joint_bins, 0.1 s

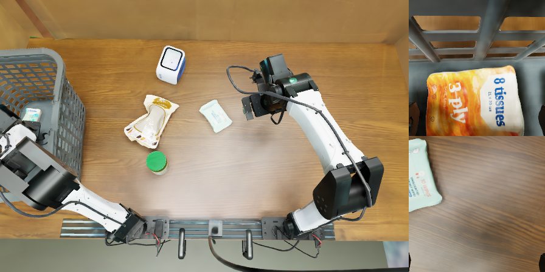R joints 17 100 86 -61 0 -1, 372 -139 169, 27 7 -96, 28 -96 1, 96. L joints 51 117 77 -21 -17 -38, 265 656 63, 7 54 -84, 99 5 11, 97. Camera 11 48 914, 33 -1 -94, 1 -100 1

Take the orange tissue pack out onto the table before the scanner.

128 128 128 128 128 128 255 128 129 128 128 128 127 254
